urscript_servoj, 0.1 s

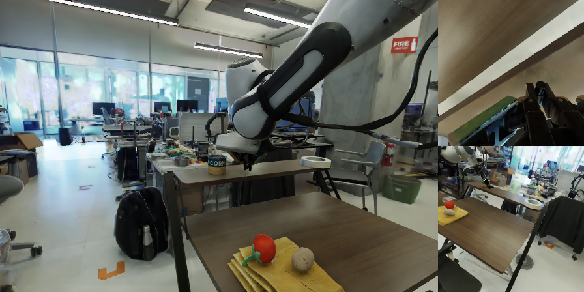R joints 29 68 -26 -61 -7 141 68, 837 135 158, 39 -34 -86, 66 75 1, 13. Camera 237 499 341, 91 -39 -17, -39 -92 3
servoj([0.5141, 1.1782, -0.4547, -1.0595, -0.1221, 2.4651, 1.1860])
rq_move(219)

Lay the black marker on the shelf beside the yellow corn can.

servoj([0.4963, 1.2289, -0.4524, -0.9994, -0.1277, 2.4663, 1.1664])
rq_move(255)
